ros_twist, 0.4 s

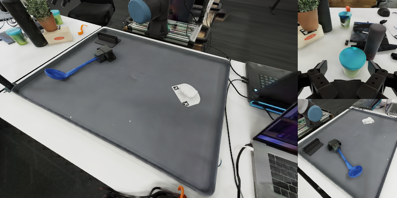R 161 -694 98, 85 0 -53, 0 -100 1, 81. Camera 836 313 412, -54 -24 -81, -42 91 2

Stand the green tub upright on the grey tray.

twist: {linear: {x: -0.010, y: -0.025, z: -0.001}, angular: {x: 0.00, y: -0.07, z: 0.02}}
gripper: {position: 0.081}
